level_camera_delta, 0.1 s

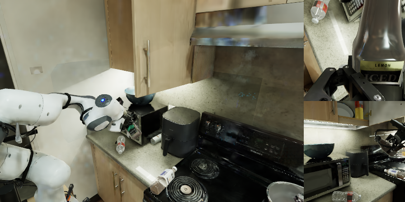R -127 499 906, 23 72 65, 79 -53 30, 64. Camera 852, 0 35 94, 100 0 0

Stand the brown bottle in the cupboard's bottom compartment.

R497419530511507504461
